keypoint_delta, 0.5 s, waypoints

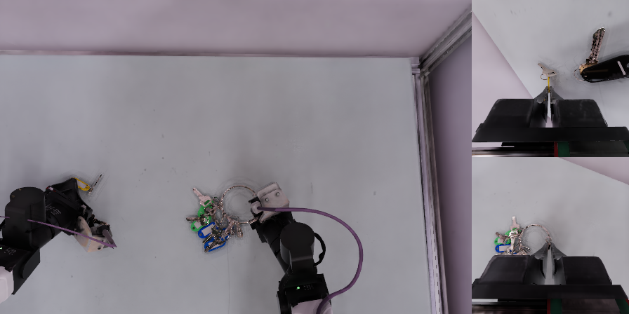R 52 962 103, -40 45 80, 89 -2 46, 7. L -347 991 140, 35 75 57, -37 66 -65, 2. Camera 1016, 0 98 20, 100 0 0

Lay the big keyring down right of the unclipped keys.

R506516492504510495494511490 L500501499502495505498501499
